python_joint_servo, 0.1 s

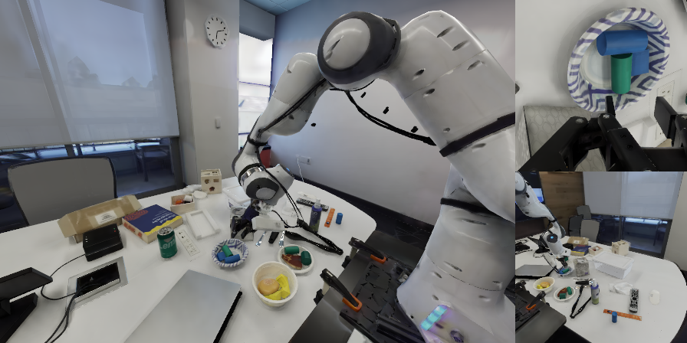R joints 13 41 1 -117 119 168 -86, 564 125 111, 39 31 -87, 22 88 41, 43. Camera 85 490 611, 68 -65 -34, -68 -73 4
arm.servo_j([0.230, 0.715, 0.023, -2.045, 2.084, 2.933, -1.506])
arm.gripper.move(0.043)

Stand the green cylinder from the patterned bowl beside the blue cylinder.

arm.servo_j([0.294, 0.806, -0.020, -1.950, 2.154, 2.971, -1.569])
